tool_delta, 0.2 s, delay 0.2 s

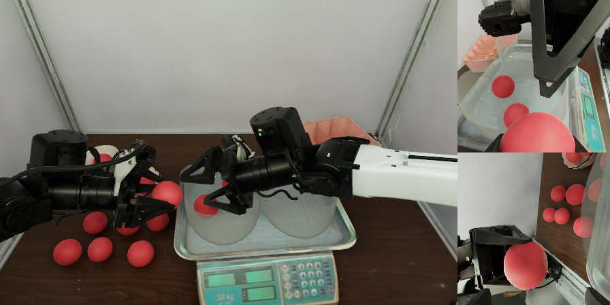R -55 395 374, -90 43 13, 44 89 11, 79. L -117 410 370, 89 35 28, 27 8 -96, 53. Camera 657, 0 64 77, 100 0 0

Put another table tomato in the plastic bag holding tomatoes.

R500479538508503505494 L513493499503505504498
